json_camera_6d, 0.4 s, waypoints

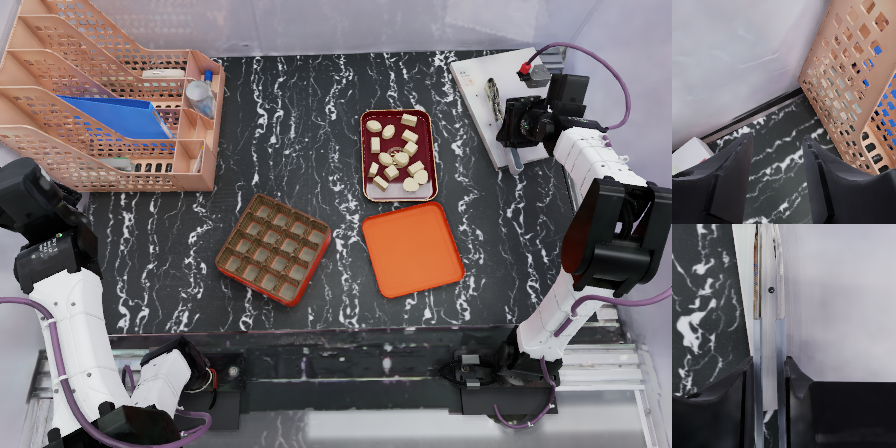R 380 -202 951, -15 -35 93, 99 -13 11, 20. L -493 -33 708, -78 -29 56, 45 -87 18, 39. Camera 894, -1 -34 -94
{"right": {"position": [0.380, -0.202, 0.951], "rotation": [-0.082, -0.927, -0.365, 0.986, -0.129, 0.106], "gripper": 0.020}, "left": {"position": [-0.493, -0.033, 0.708], "rotation": [-0.436, -0.391, -0.811, 0.453, -0.874, 0.178], "gripper": 0.039}}

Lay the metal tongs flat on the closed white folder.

{"right": {"position": [0.429, -0.293, 0.969], "rotation": [-0.044, -0.917, -0.397, 0.990, -0.095, 0.109], "gripper": 0.017}, "left": {"position": [-0.495, -0.027, 0.701], "rotation": [-0.431, -0.382, -0.817, 0.447, -0.877, 0.174], "gripper": 0.040}}
